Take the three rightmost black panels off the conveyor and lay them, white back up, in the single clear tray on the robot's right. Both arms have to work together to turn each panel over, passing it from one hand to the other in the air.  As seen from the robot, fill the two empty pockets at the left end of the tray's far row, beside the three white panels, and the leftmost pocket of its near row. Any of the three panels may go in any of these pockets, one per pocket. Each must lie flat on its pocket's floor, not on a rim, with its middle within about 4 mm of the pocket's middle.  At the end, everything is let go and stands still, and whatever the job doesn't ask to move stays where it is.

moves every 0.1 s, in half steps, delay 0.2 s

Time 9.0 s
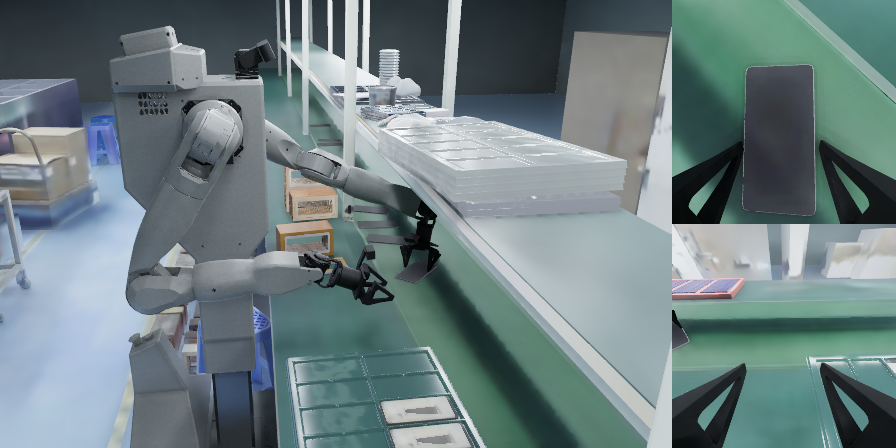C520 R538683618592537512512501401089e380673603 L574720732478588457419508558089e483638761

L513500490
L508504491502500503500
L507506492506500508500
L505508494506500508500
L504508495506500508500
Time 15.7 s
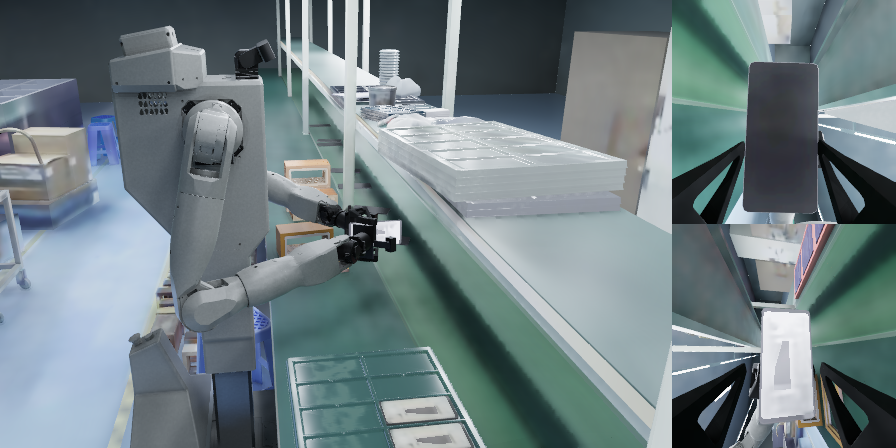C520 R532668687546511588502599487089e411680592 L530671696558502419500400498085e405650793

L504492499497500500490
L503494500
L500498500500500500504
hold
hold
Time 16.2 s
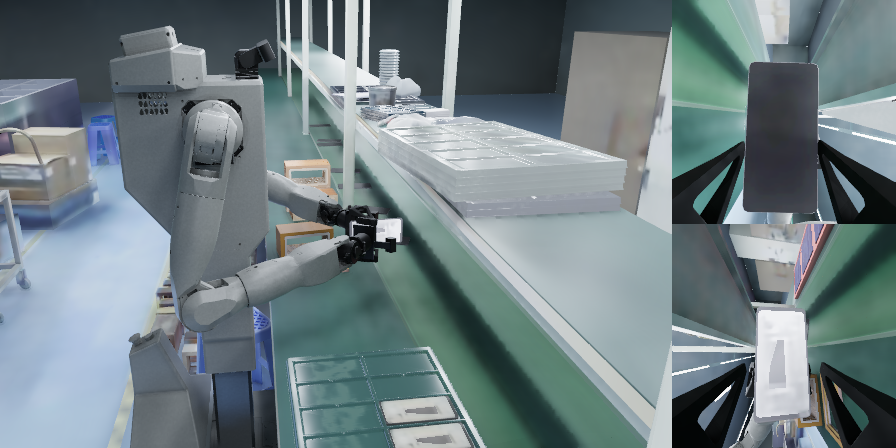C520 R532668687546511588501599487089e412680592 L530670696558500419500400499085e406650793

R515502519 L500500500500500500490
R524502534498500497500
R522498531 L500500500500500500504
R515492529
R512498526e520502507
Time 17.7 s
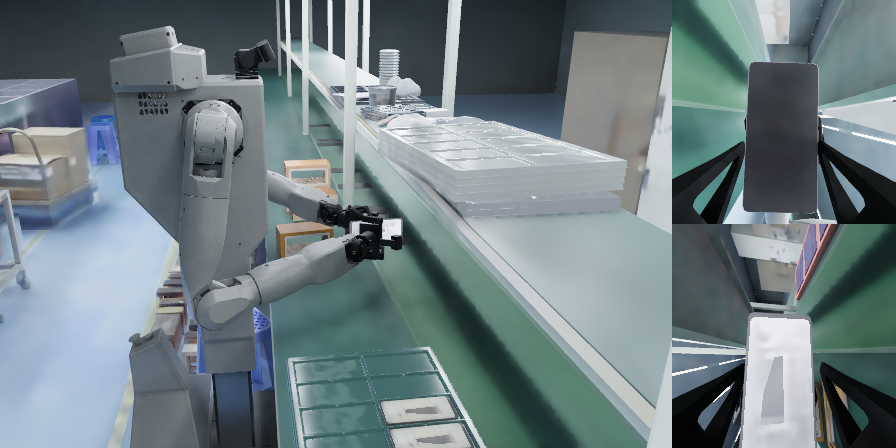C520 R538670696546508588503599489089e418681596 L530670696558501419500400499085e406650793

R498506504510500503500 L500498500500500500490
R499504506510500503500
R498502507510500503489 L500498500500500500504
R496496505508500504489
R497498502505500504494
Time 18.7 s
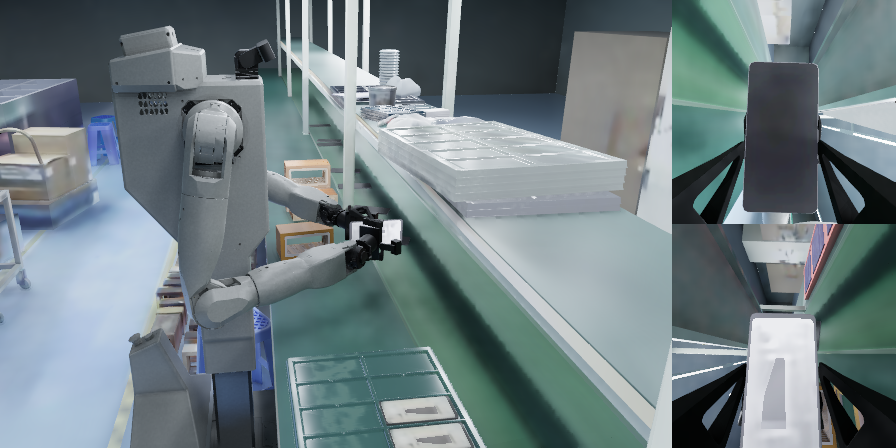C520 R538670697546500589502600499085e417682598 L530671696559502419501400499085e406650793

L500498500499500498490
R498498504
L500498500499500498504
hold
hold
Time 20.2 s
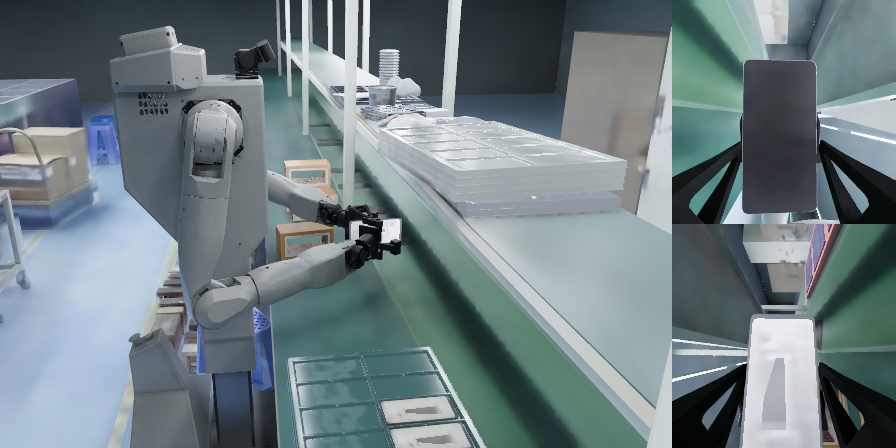C520 R537670697546499589500600501085e417682598 L530670695558500419499400500089e406650794

R503500488 L497502525
R503506462490500497500 L503506546510500500500
R509512433478500494500 L509512564522500499500e489476521
R511514413471502495500 L512514571529502498500e490474523
R511508416472500494500 L509520567529502498500
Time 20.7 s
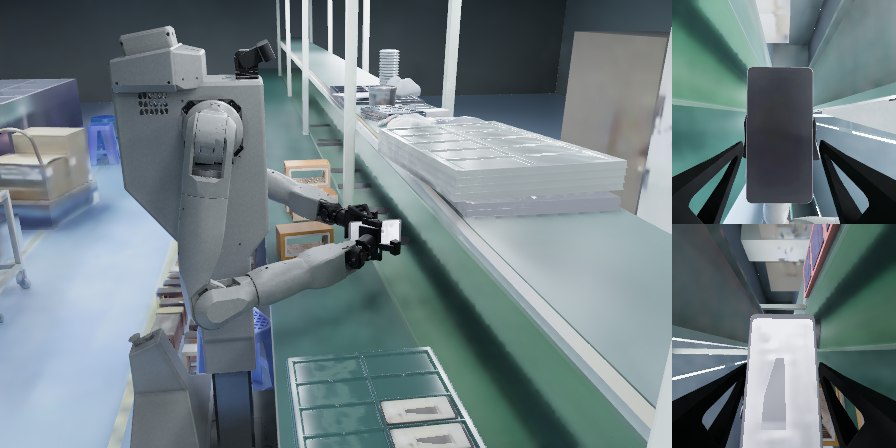C520 R538673689546508588501600491085e417681592 L532668704558505419497400492089e405646797

R505502425475498494500 L500532558528504501500
R507504427475500494500 L506526566530504500500
R504504426476500496500e513476419 L510522568530502500500
R504506424474500495500e517470411 L515512572530502497500e500468523
R507508421471498495500 L514512570528502496500e500472520
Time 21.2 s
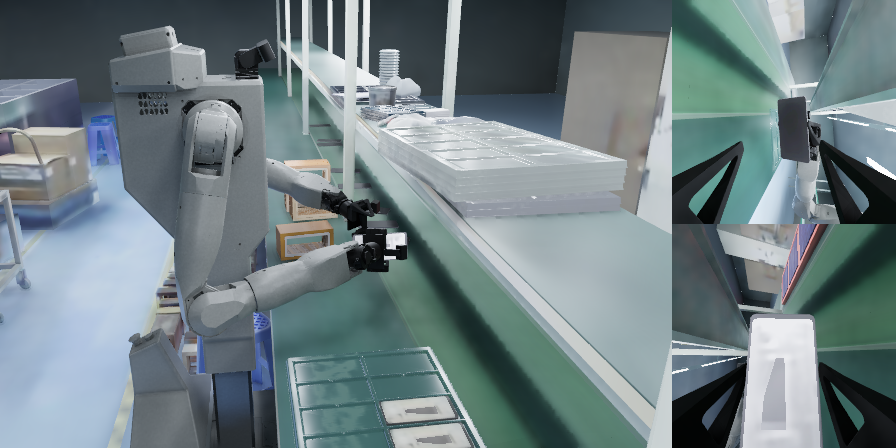C520 R539675673546523585504596472085e419677578 L532673716556521420496404472089e404639802

R510504419472500494500 L509518567527502499500
R509504423475500494500 L504526565528502501500
R505506428476500496500e513460422 L510520568530502500500
R504508426475498497500e516454417 L514514570529502498500
R508506418471498495500 L512514571529502498500
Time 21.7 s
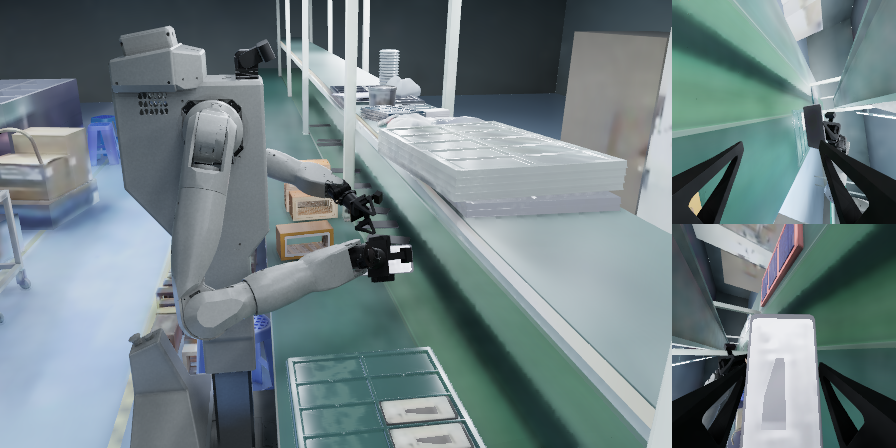C520 R541678654548541578507586450085e421670560 L535676731555538425493413451089e405632808

R510504419472500494500 L512514571529502498500
R507504427474500495500 L512516571529502498500
R503508429475500497500e512444427 L512516571529502498500
R504508426474498495500e515436425 L512516571529502498500
R509506417471498495500e515432425 L511520570529502498500
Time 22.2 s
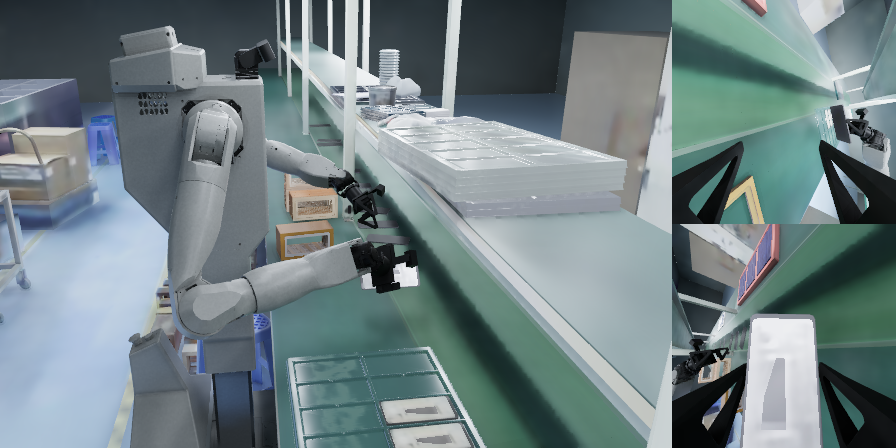C520 R543680636549556567510572432085e424659544 L538679747554553435489427432089e407625812

R511506416471500495500 L511520570529502498500
R509506423474500495500 L511520570528502496500
R503502455485500497500 L508512547517502499500
R500506457485500497500e507454460 L508514547517500499500
R505508441479498496500e511442451 L509520554522502499500
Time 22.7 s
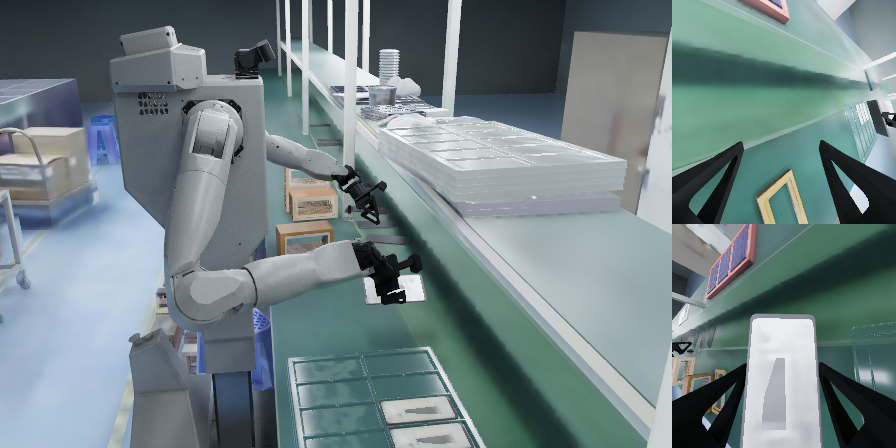C520 R545683617552568552512555417085e426645529 L540684762554565447486445418089e408621814

R507508421474498495500 L509526567526502498500
R510502444482500496500 L508514549517500499500
R507506450483500498500 L508514547517500499500
R506512442480500497500e507452470 L510524555523502497500
R505516425475500497500e508442464 L510532568526502498500
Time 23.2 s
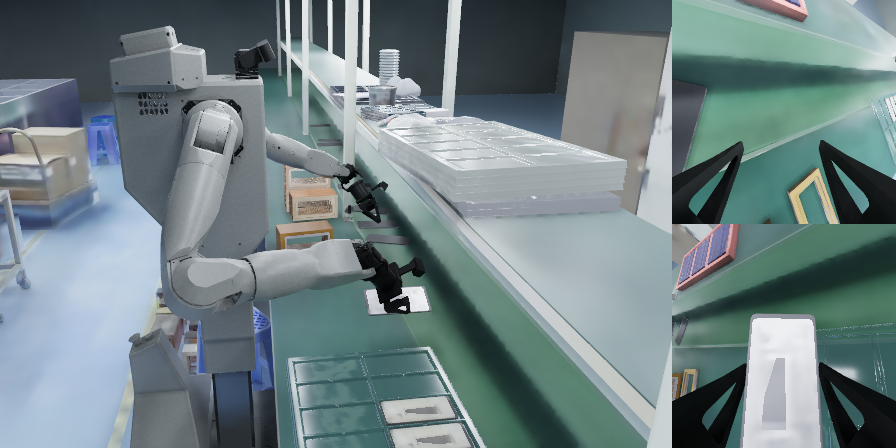C520 R546684605553574542514541410085e427636522 L542687771555571456484457411089e409620814

R507508444482500496500 L507522548517500499500
R508506448484500495500 L509522544516500498500
R508514441482500496500 L512532554522502496500
R505520428476500498500 L511542567526502498500
R508510445483500498500 L509528544517500499500
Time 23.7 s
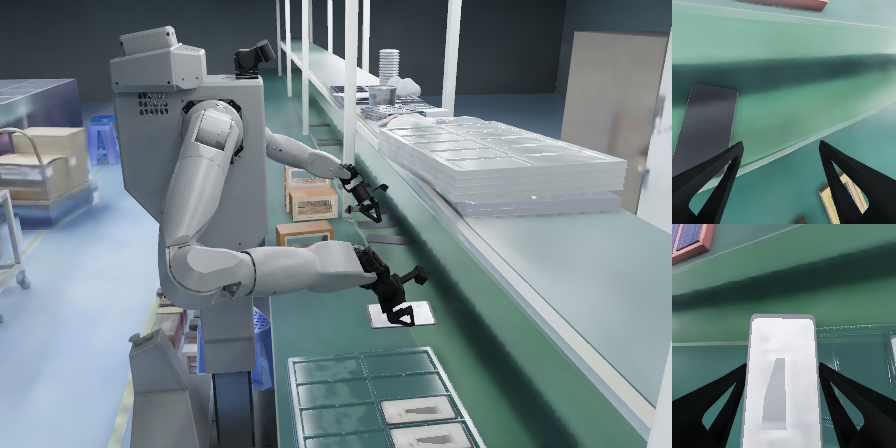C520 R547689591555579529515525404085e427628517 L544695784555577469481476405089e411620814

R509510450485500497500 L509526538516500498500
R509516440484500495500 L511538550520502497500
R506524430480500497500 L512550561525502496500
R505516448486500498500 L507534542514500499500
R508522458492500499500 L508532537514500499500
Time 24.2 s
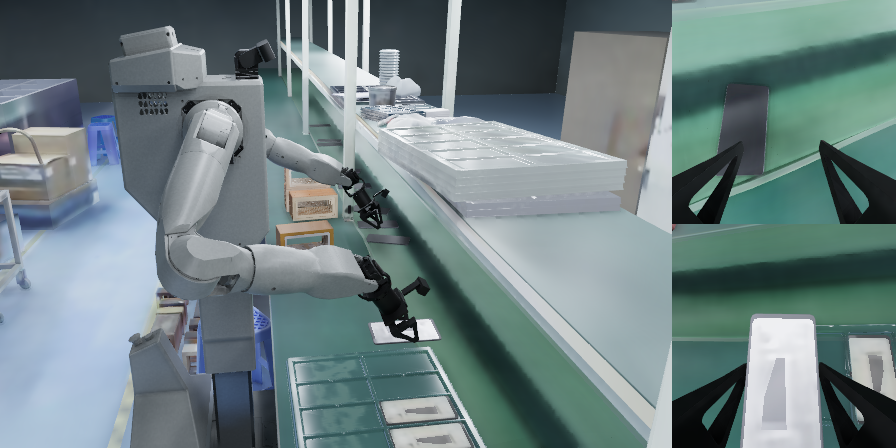C520 R548694575556581516515509402085e427622514 L545704797556581483479494402089e413622813

R510532454492500499500 L512538549520502497500
R512538443490500497500 L515542559525502496500
R508528458493500498500 L506534541516500498500
R508522471 L505514516
R509524478 L503502508
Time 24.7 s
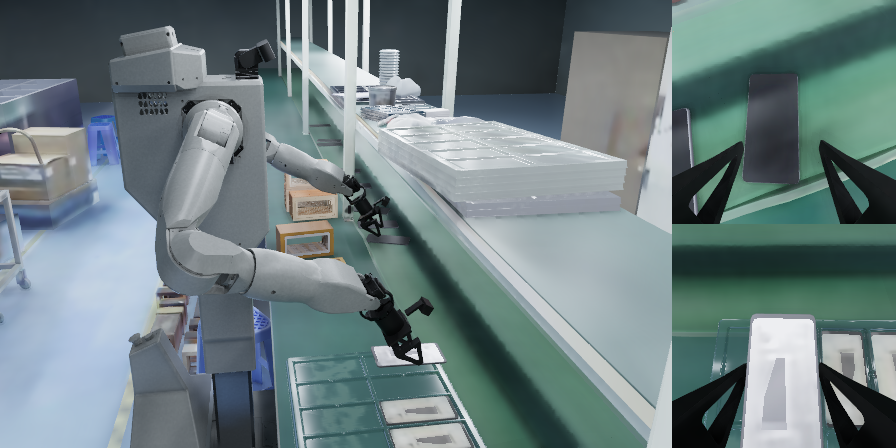C520 R549702563556582509515501401085e428620513 L547713807557582494477508403089e415626811

R510522480e496518508 L502498506
R510518480e496518508 L502498506
R504518492 L500498507
R507510492 L502500506
R509506493 L501500504
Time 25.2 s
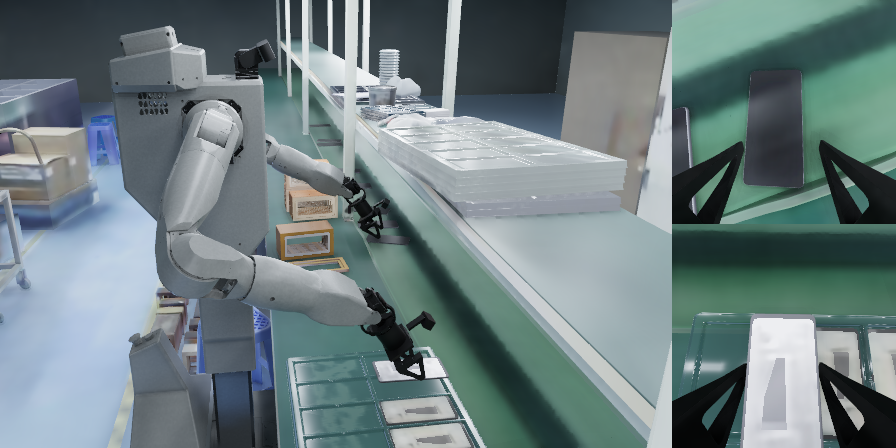C520 R550708559557582509516500401085e427621514 L547714807557582494477508403089e416626810

R507508492
R507506492
R508508491
R506504495
R506498501
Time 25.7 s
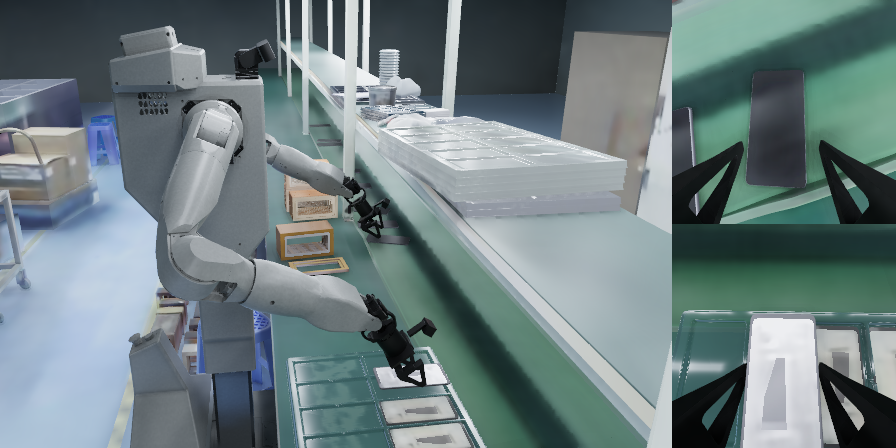C520 R551711557557582509516500401085e427622514 L547714807557582494478509403089e416626810

R505496504
R504496502
R506496501
R504496502
R504496502
hold
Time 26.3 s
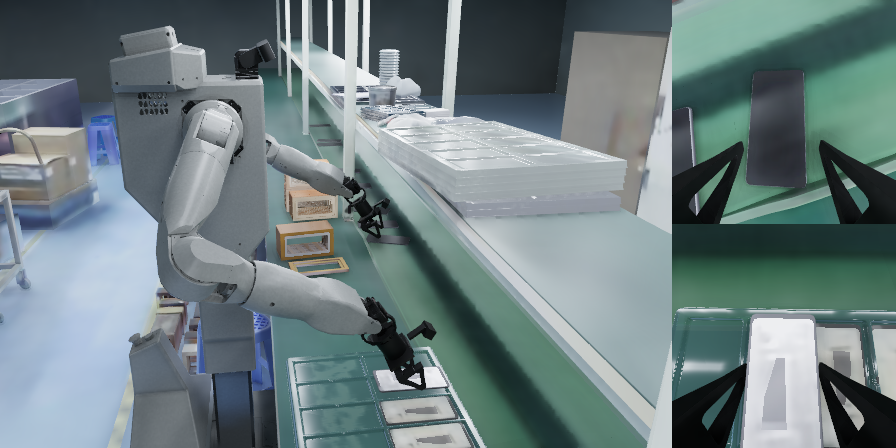C520 R551711557557582509516500401085e427623514 L547714807557582494478509403089e416626811

hold
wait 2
L464480500
L460478498500502500500
L433470501
L446480512
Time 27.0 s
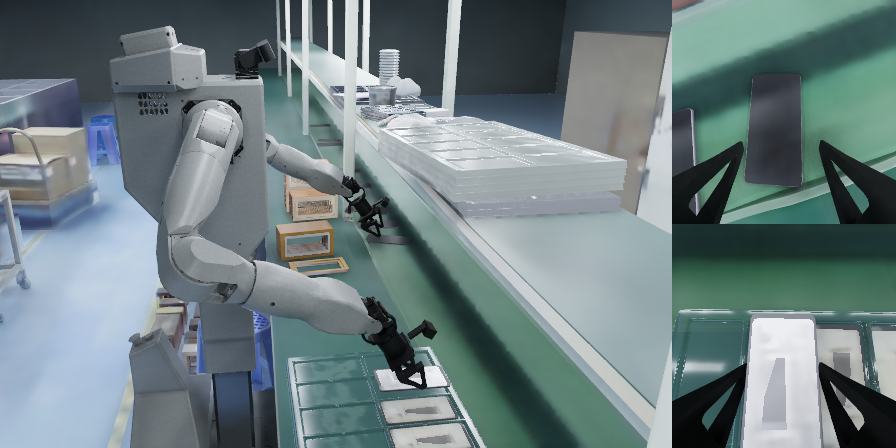C520 R551711557557582509516501401085e427623514 L545710805559581492477508403089e414624812

L471500505
L498518517
L510520507
L511516501
L510512503
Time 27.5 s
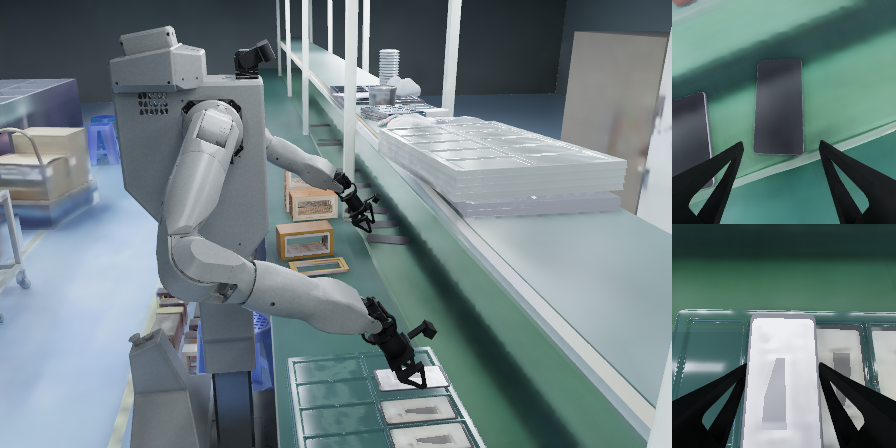C520 R551711557557582510516501401085e427623514 L539710809558582495477510403089e409618815

L509512505
L508512504
L508512504
L506508501
L503504498
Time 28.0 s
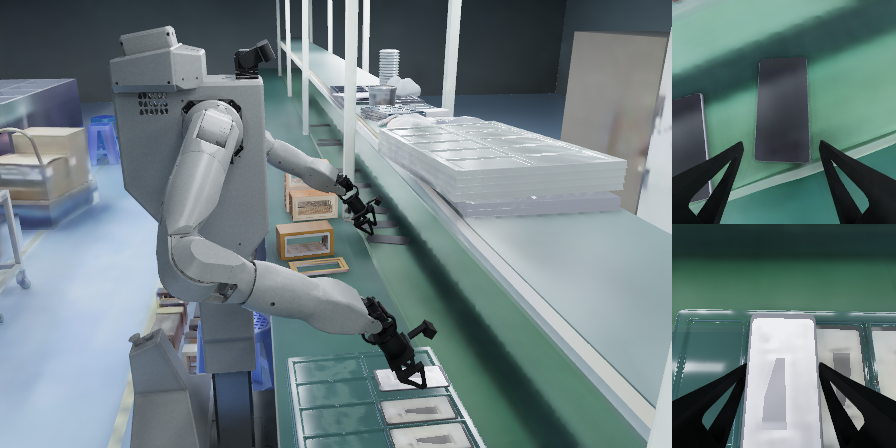C520 R551711557557582510516501401085e427623514 L541713811558582495477510403089e411621813

L502502496
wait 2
R498504501 L505504496498502501500
R500506503 L509506495
R498506504499502498500 L514508495
R500506503 L514508492
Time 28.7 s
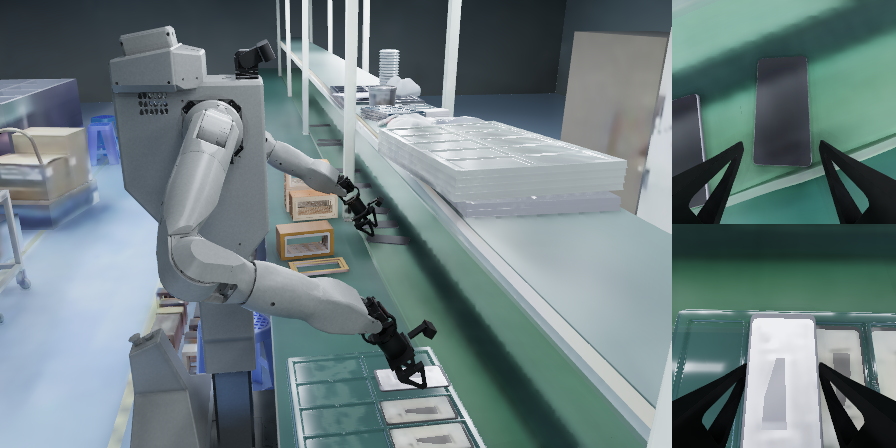C520 R551711557558581510516500401085e427623515 L542713811557582494476509403089e412623813

R495510504 L514508492
R497508502 L508506494
R498504501 L508504497
R500506503 L508506497
R500508503498500501500 L511508494
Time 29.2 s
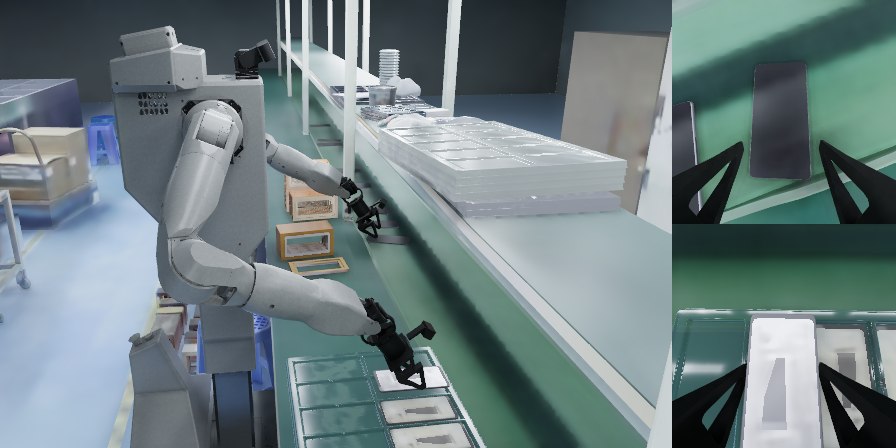C520 R551713558558581509515500401085e427625515 L545715809558581494476509403089e415626811

R501506502 L514508492
R498508501497502500500 L513510490
R497506500 L506506495
R497508502 L506506495
R497506502 L509508498
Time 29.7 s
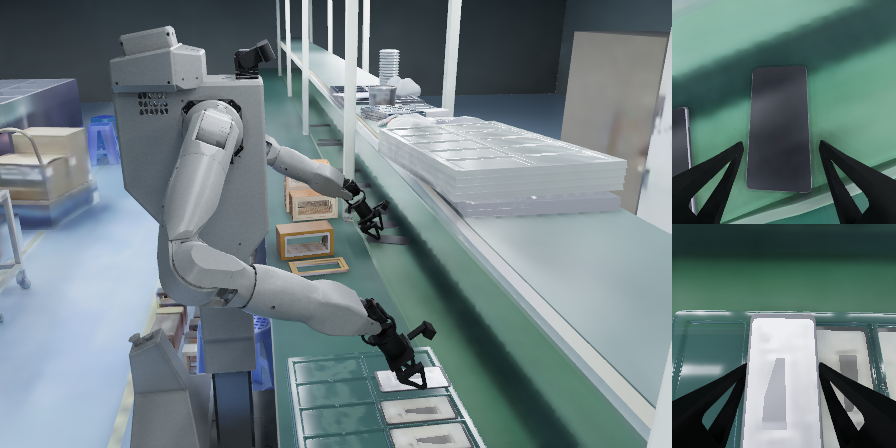C520 R551713558559581508514499401085e427626516 L548716808558581494476509403089e417628810

R498506501 L514508495
R498508501 L514508492
R498508501 L513508490498502501500
R498504501 L506506495
R498506501 L503506498
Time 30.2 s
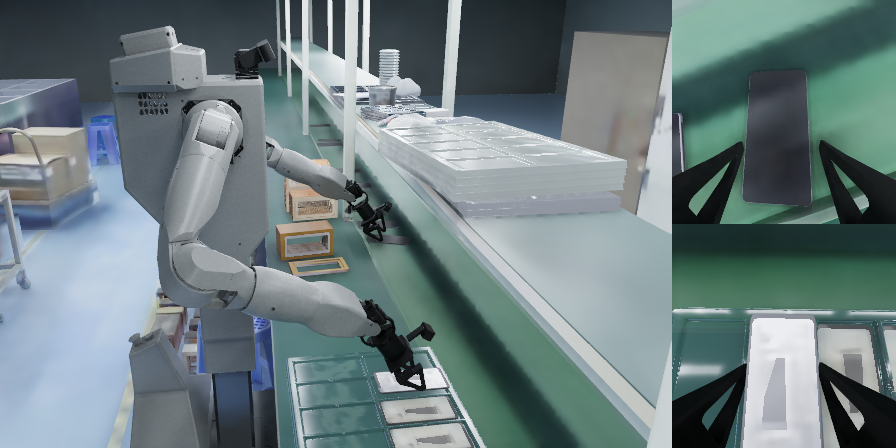C520 R551715559559581508515499401085e427628517 L550718807558581493476509403089e419630808

R498508501497502500500 L500508500
R497506500 L500510500
R496506501 L499510498
R497504500 L499510498
L500508500
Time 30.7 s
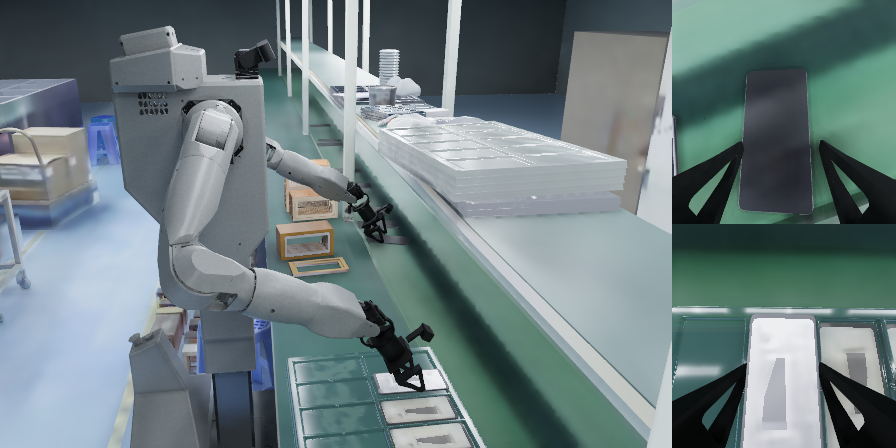C520 R551716560559581507514498401085e427629518 L550720807557582493476509403089e420631807

L500508500
L499510498
L500512497
R500500500 L500500500
hold
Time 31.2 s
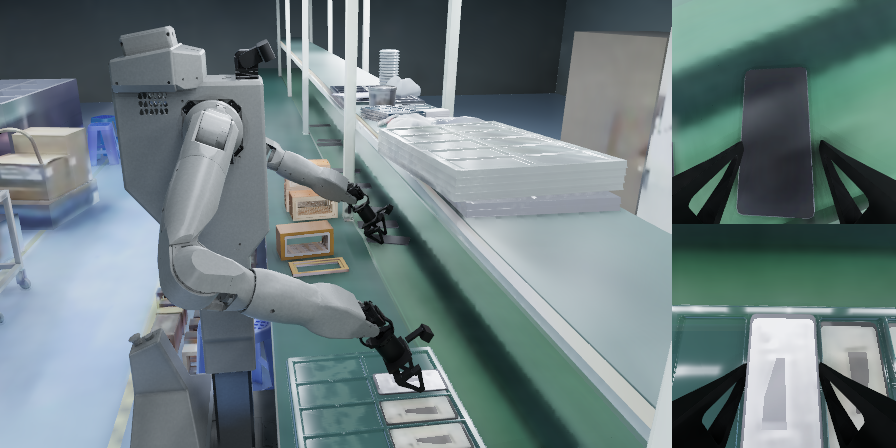C520 R551716560559581507514498401085e427629518 L551720807557582492475508403089e420631807

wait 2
L500502507
L503500513
L503500513
L502500516
L504502515497500500500
L503502513
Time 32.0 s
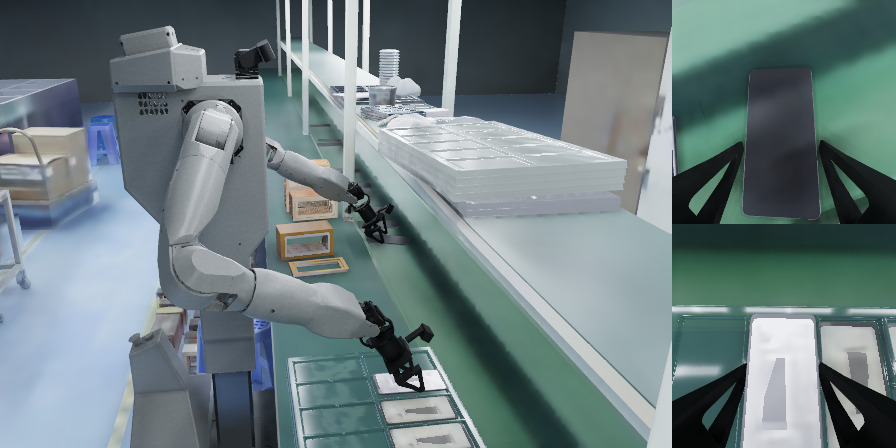C520 R551716560559581506514498401085e427629518 L551720809557582492475508403089e421631807

L503504510496500501500
L500506507491500502500
L502508506490498503500
L500510503490498503500
L501508502494498502488
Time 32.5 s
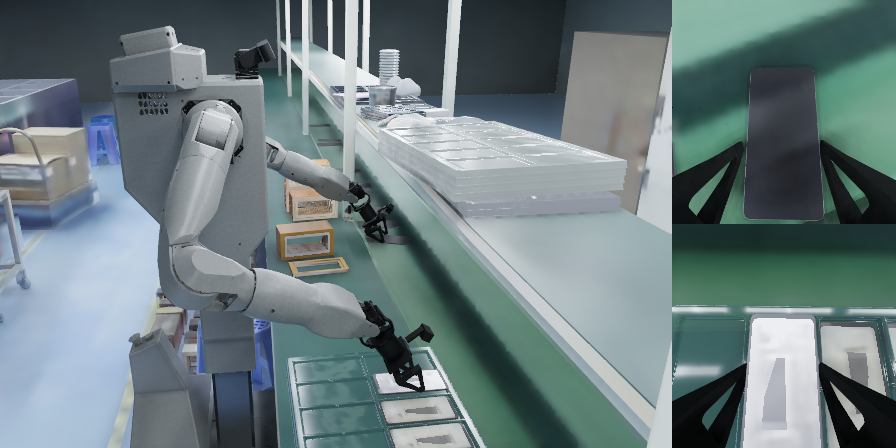C520 R551716560559581506514498401085e427629518 L552721810556582486474502403089e422632807

L499510498498498501488
L498508494498500501493
L498508497498500501493
L498508494498500501493
L498508494
L496508495
L496508495
L498508497
L498506497
R500500500500500500514 L498496497
R500500500500500500506 L498484494
R500500500500500500505 L494460482494498502490
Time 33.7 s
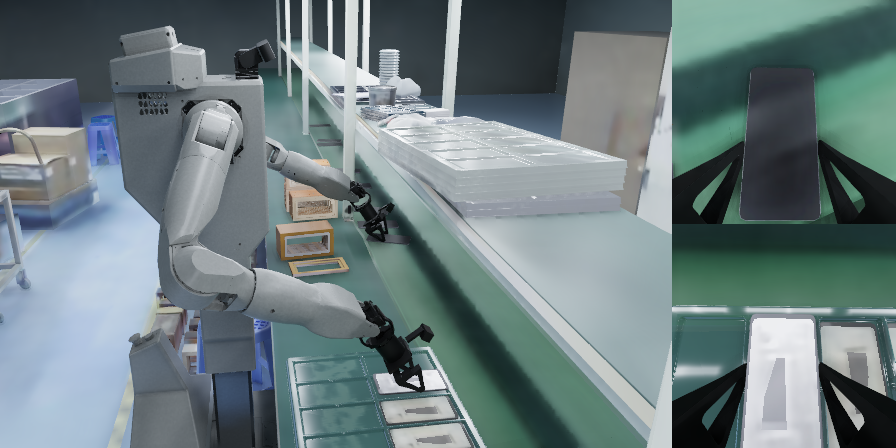C520 R551716560559581506514498401087e427629518 L552721811556582485475499403085e422631807

R500498500 L493436468487498500490
R500498500 L492426473489498499504
R497476500 L489416473487496500500
R499454498 L485410458481496502490
R494452528508498501500 L484424447478496501490
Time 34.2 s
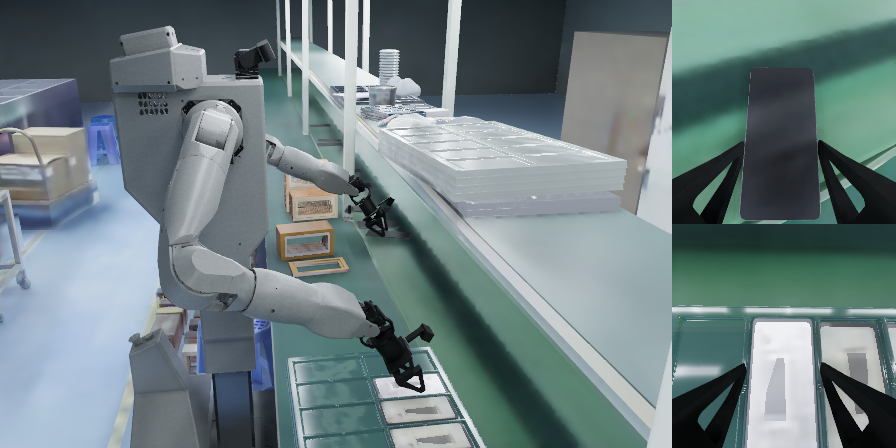C520 R551715560559581506513498401089e427628517 L551709802555580478478489403085e419627810

R490462553517498502500 L482446448480496500504
R485472569521498504500 L482460448480496500500
R483476573522498506500 L480466442478498501490
R482478575522498506500e483532518 L482470441477496503490
R485474572522500503500e482534519 L484466444478496501504
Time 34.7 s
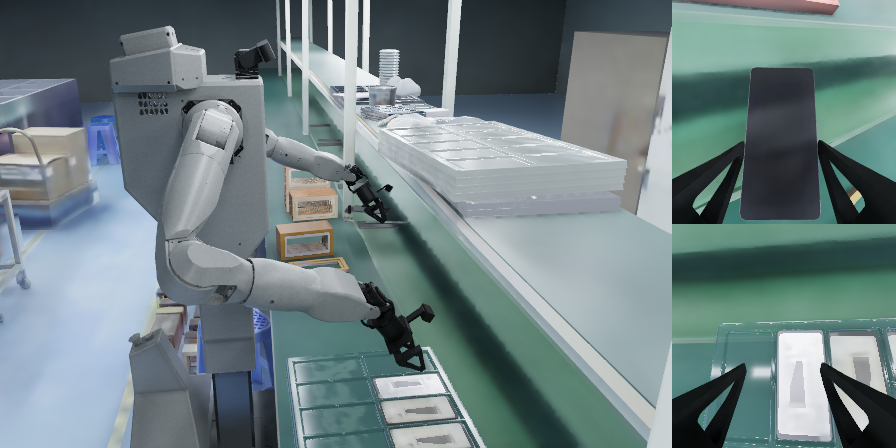C520 R550704571557580517513511401089e426627516 L548695787556575464481469407085e414622813

R488470573524500502500 L484470444478496501500
R486472574524498504500 L482474441478496501490
R488472570521498504500 L485476441478496501490
R492468572522500503500 L484478439477496500504
R491466573522500503500 L486476440477496500500
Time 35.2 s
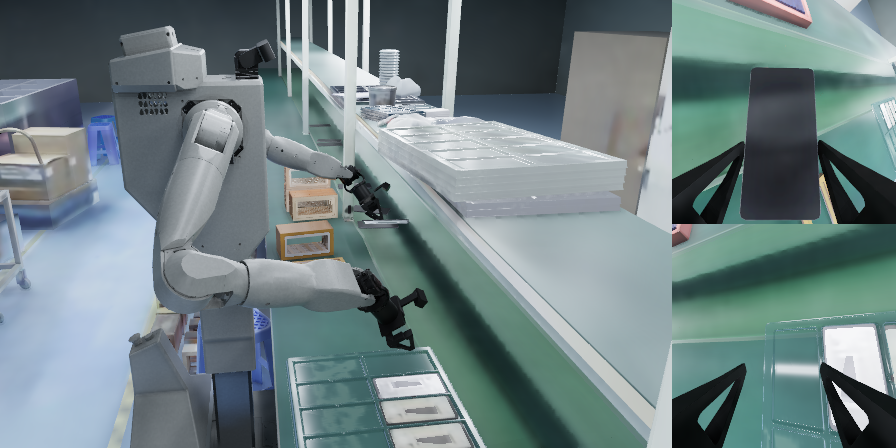C520 R546698588555577532513530406089e423633520 L544688771556567451486450415085e410622813

R491468570522500503500 L485478438477496500490
R491468570522500503500 L485480438476496501490
R491468573522500503500 L487480437476496501504
R491468573524498502500 L487482437477496500500e483526485
R491470573524498502500 L487480434476496498490e482530483
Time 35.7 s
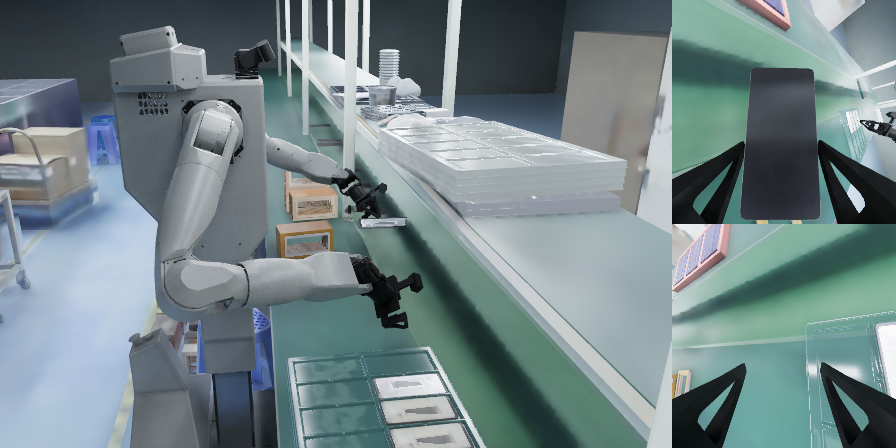C520 R545690605553571546511548413089e422641525 L541684757557557441490433426085e407625812

R489474574522500503500 L485484431474496500490
R490472576522500503500 L482490431474496502504
R490470576525498503500e507528525 L484486434476496501500
R491470573525498503500e505528526 L487482434476494501490
R493472569522500503500 L488480436476494501490
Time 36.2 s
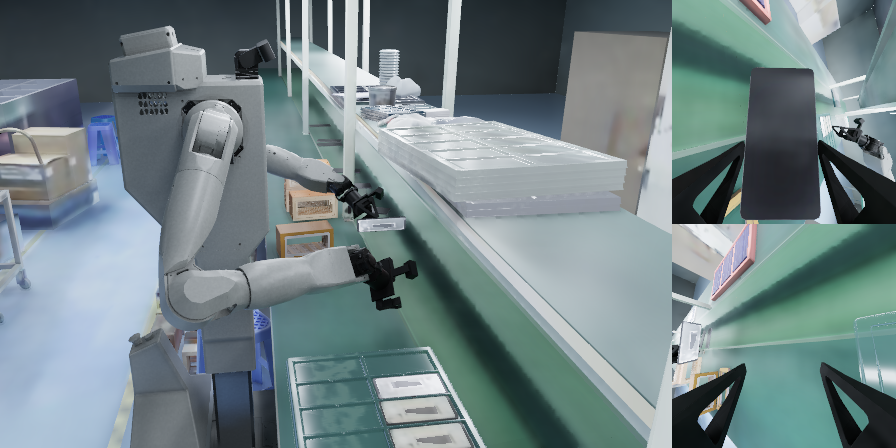C520 R542684623550562560510565425089e422649533 L537681741560544433494419441085e404631808

R493472573524500502500 L488480436474496500504
R491474577524500502500 L487482437474496500500
R490476576524500502500 L487480437474496500490e482544466
R492474575525500503500 L484480434474496500490e481548462
R492476575525500503500 L485482431474494500504
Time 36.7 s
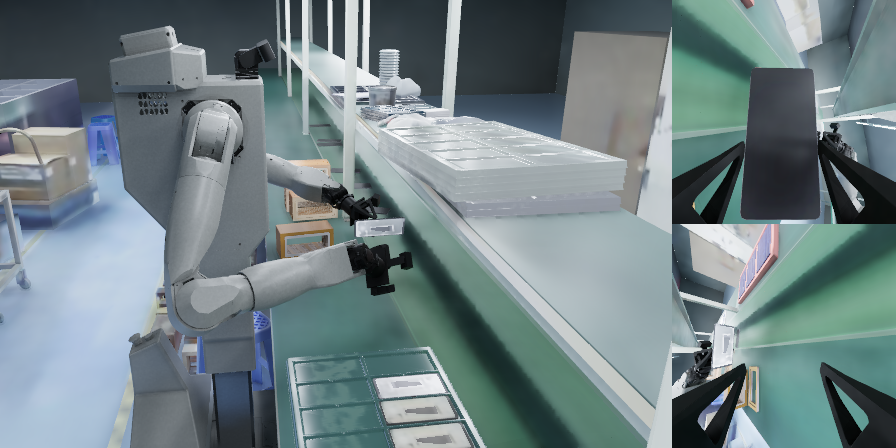C520 R539679640548551571508578438089e423657541 L535677725562530428497409459085e401639802

R490478576525500503500 L484484434476494501500
R490480576525500503500 L486484435476496501490
R492480575525500503500 L487482437474496500490
R493480573525500503500e490540569 L490478437473494501504
R493484573525502503500e487540571 L488478436473494501500e479550443
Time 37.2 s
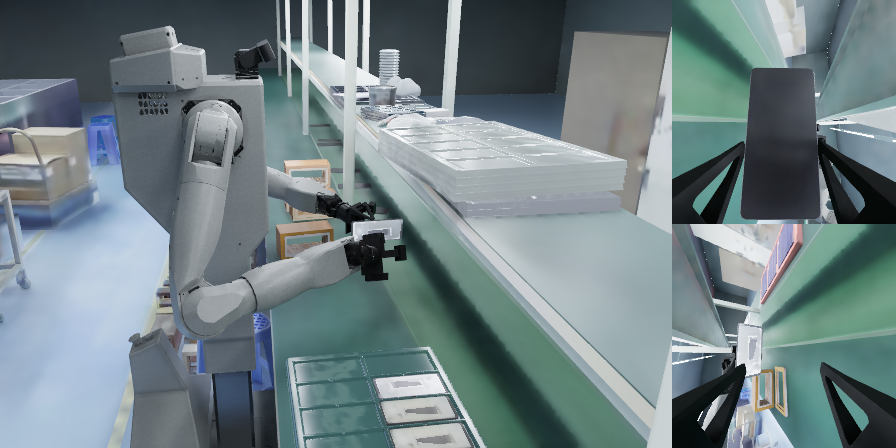C520 R536673659547536581506590456089e422666554 L532674710565515426499402479085e397650793

R490486576525502503500 L484480434474496500490e477552437
R489488571522500503500 L485484438476496501490
R499492541514500502500 L491486462484496499504
R502492532511500501500 L497488487493498498500
R500492530513500500500 L502488503498500497490
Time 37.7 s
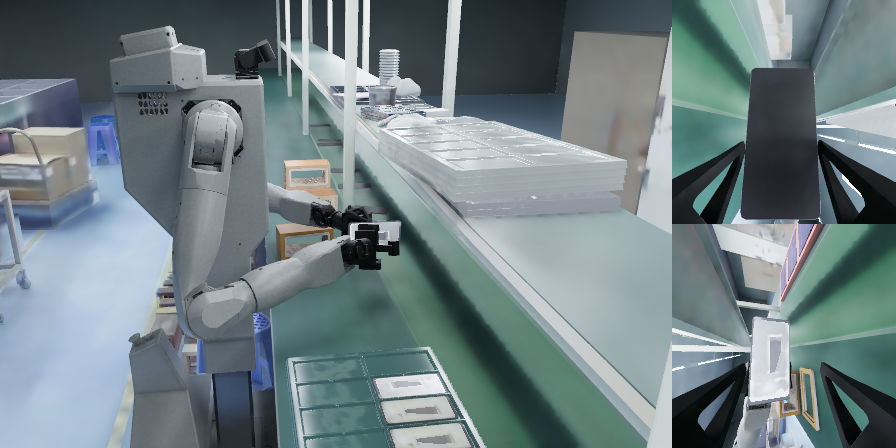C520 R533671676545522586503597474089e420673567 L528672694568502426501400499085e394659782

R499494531511502501500 L503492508e494504492
R494496532510500503500 L503494508500498497504e493506491
R496494524508500501500 L502496506
R499496516506500501500e493508523 L497500500500500500490
R501498514506500501500e494508522
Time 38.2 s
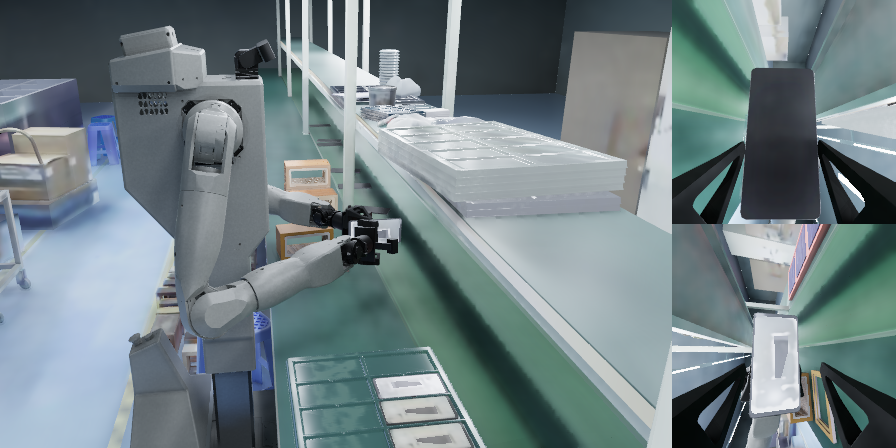C520 R533669683545515588502598482089e420676573 L529670695568500427500400500085e393661779

R499498516506500501500 L501496504500500500504
R498498514506500501500 L502496503
R497498512 L500498500500500500490e493508488
R497500510 Le493508488
R499500506 L499498498500500500504
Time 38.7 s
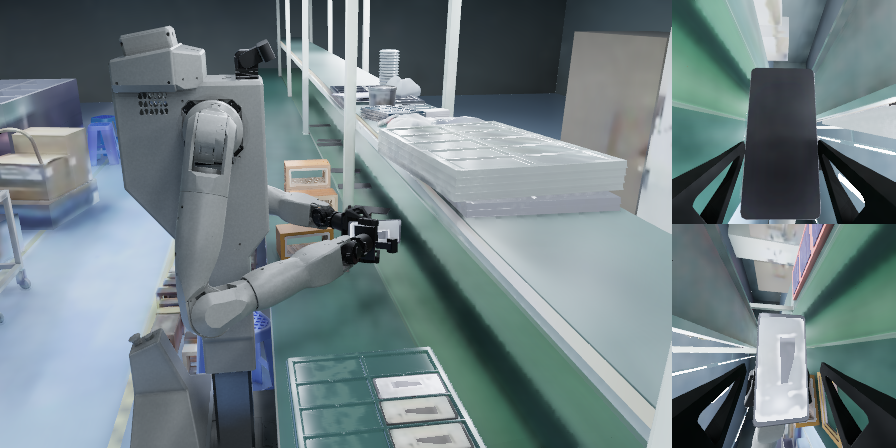C520 R533668686546512588502599486089e419677577 L529670696569501427500400499085e392661779

L498498497
L500500500500500500490
hold
L501500502500500500504
R505500516
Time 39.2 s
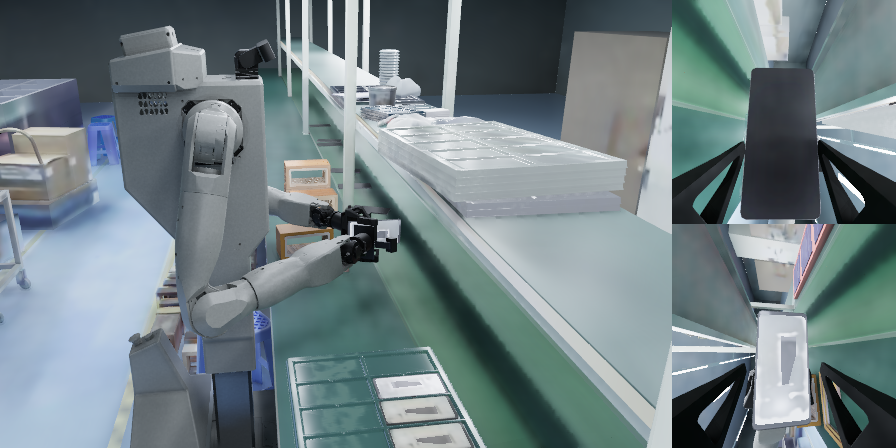C520 R533668686546511588502599486089e419678578 L528670695568500427500400500085e392662778

R511500534 L501500502500500500490
R510498530
R511496524 L500502500500500500504
R511498521
R509502515 L500500500500500500490
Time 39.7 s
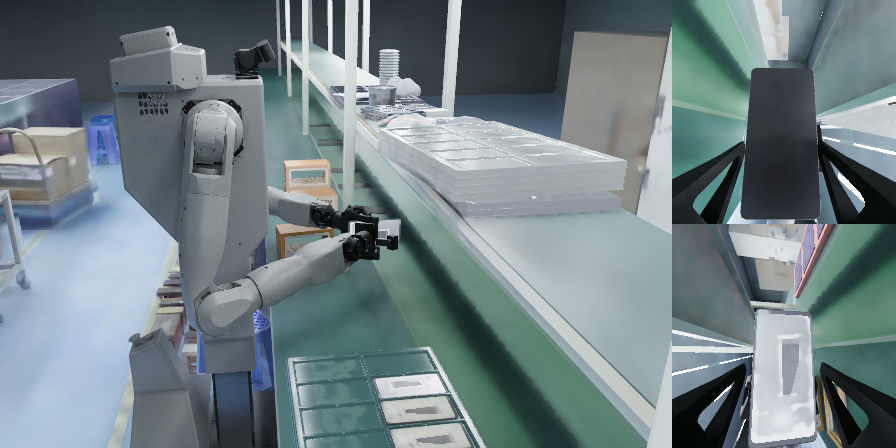C520 R534668692545510589502599487089e421679582 L528670695568500427500400500085e392662778

R505502514
R501506517 L500500500500500500504
R500508510
R501506504 L500500500500500500490
R500508500501500502500
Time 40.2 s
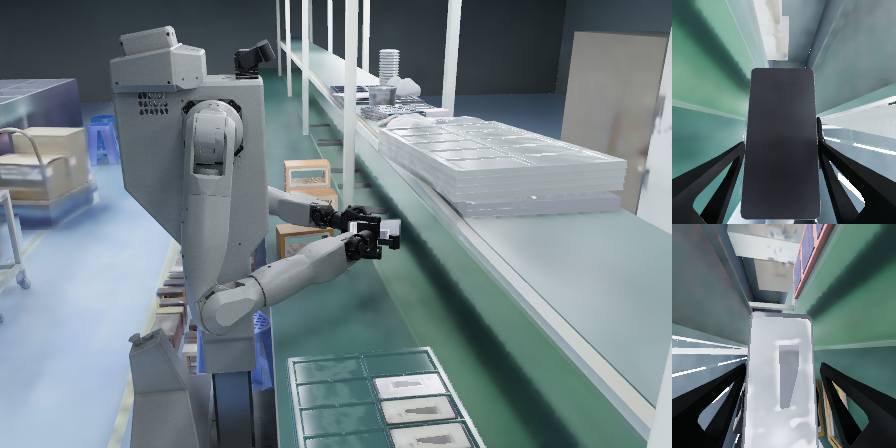C520 R536670695545512588501599486089e423679585 L528670695568500427500400500085e392662778

R501508502504500502500 L500500500500500500504
R500508503507500502500
R500506503510500503500 L500500500500500500490
R500504503510500503500
R498504504511500504500 L500500500500500500504
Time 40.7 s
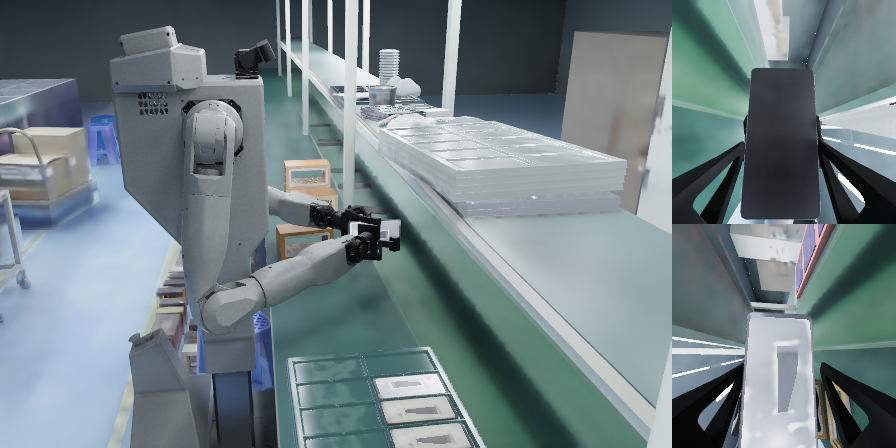C520 R536670696546508589501600491089e423680586 L529670695568501427500400499085e392662778

R496502505512500503500
R496498505511500501489 L500500500500500500490
R495496504510500503489
R497498502504500502494 L500498500500500500504
R497498502504500502494
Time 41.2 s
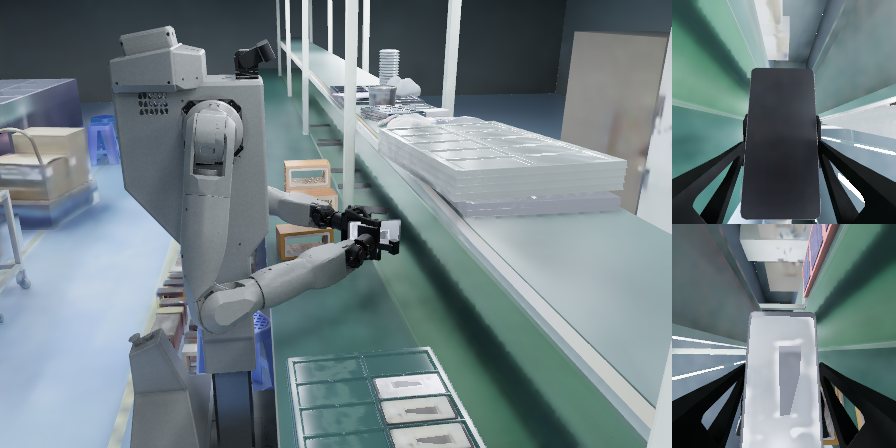C520 R536670697546501589500600499085e421680588 L528671695568501427500400499085e392662778

R498498501504500502494 L500498500499500498490
R498498501503500500504
R497496502 L500498500499500498504
R497496500
L500498500500500500490
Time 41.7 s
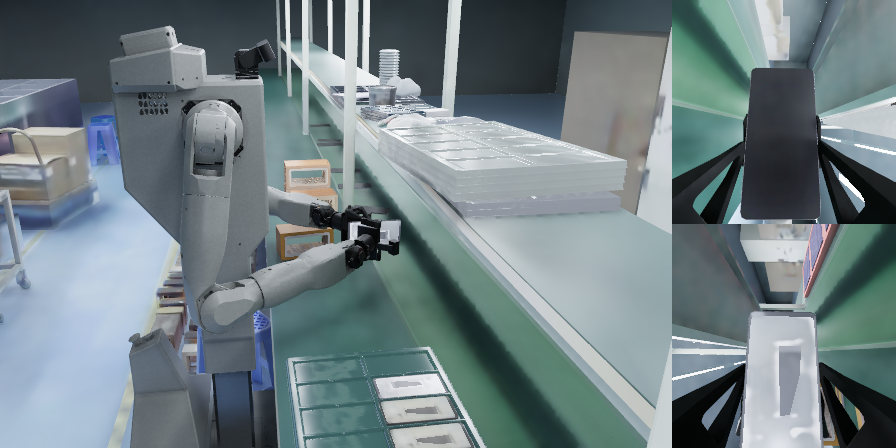C520 R536670697546501589500600499085e421680588 L529671695568501427500400499085e392662778

L500498500500500500514
L500498500500500500506
hold
R501504502 L500506500
hold
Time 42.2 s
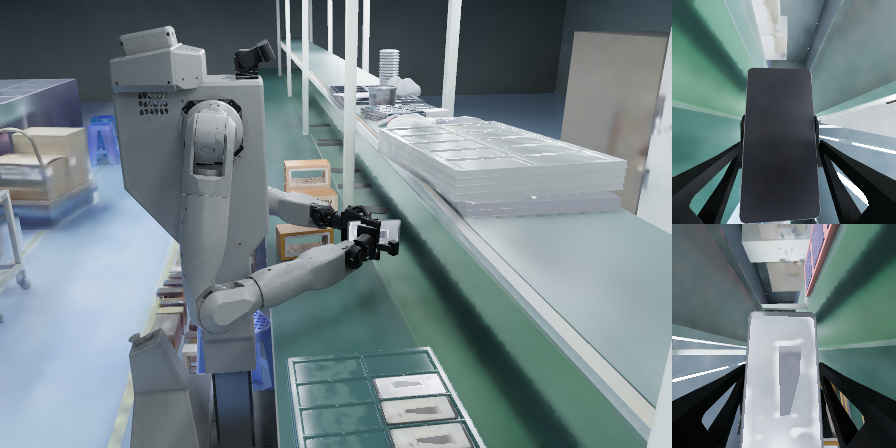C520 R535670697546499589499600502085e421680588 L528670695568499427499400500089e392662778

hold
R502500493 L499502511
R503500488 L497502525
R492506466489500499500 L501506550510502503500
R484512447479500499500 L504512570519504505500
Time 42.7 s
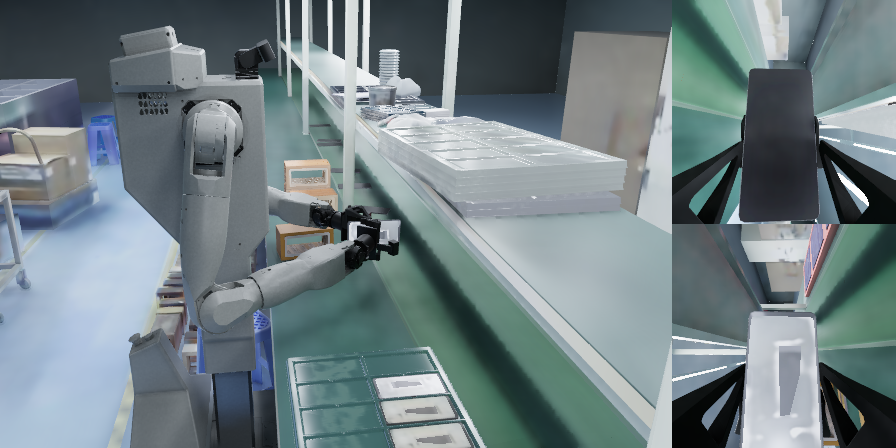C520 R536670697546499589499600501085e420680586 L528670696568500427500400500089e392660780

R477514434474500495500 L507514578523504507500e500466543
R485510458483500498500 L503512550515504503500e496484518
R483506462483498498500 L503512546514504505500
R480506455479498496500 L495524549517506509500
R474502444475498494500 L505522575525504509500
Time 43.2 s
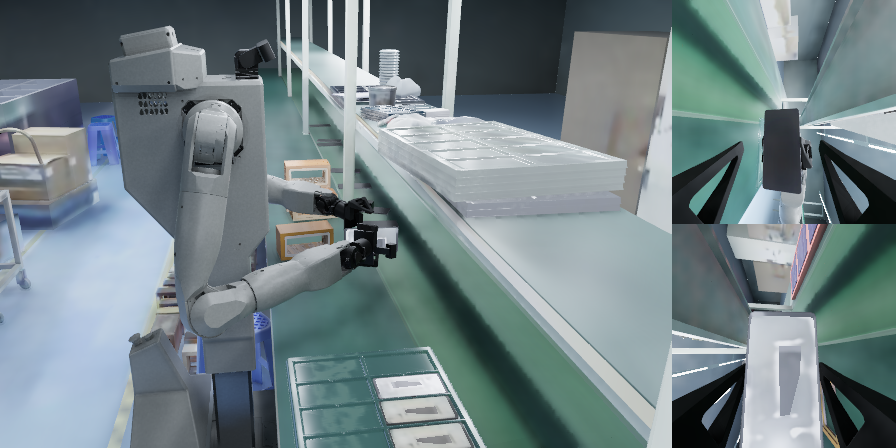C520 R533674685547514587499599484085e417677576 L530670710566511425502401487089e392654788

R486510455483500498500e483486465 L508510559518502504500e501480522
R484510459483500498500e481486469 L505512552516504505500e502484516
R479508456479500496500 L504514555516504505500
R473506445476498496500 L503522569522506509500
R481510459483498498500 L506514556516502505500
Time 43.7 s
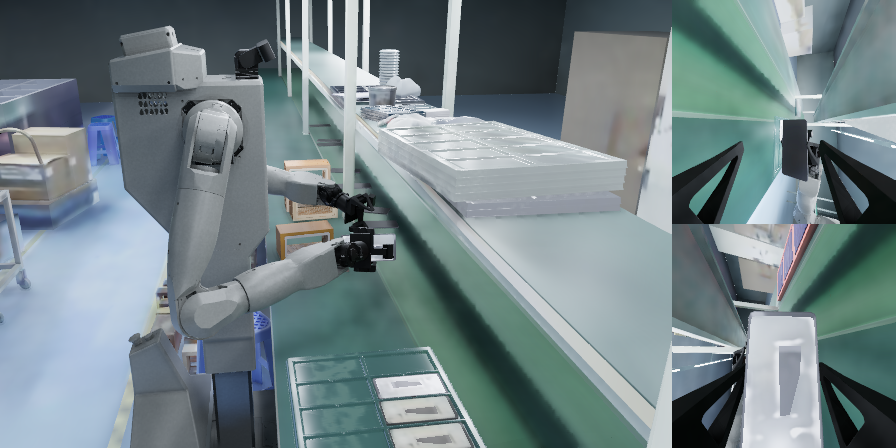C520 R528674674547527584503594467085e414673567 L531673724562526426507404472089e393648794

R487510457482500496500 L510506558516502505500
R483506452479500496500 L508508562519504505500
R473506445475498497500 L507514575523506507500
R483510458482498499500 L508508557516502505500
R484508459483498498500 L511504557518502504500
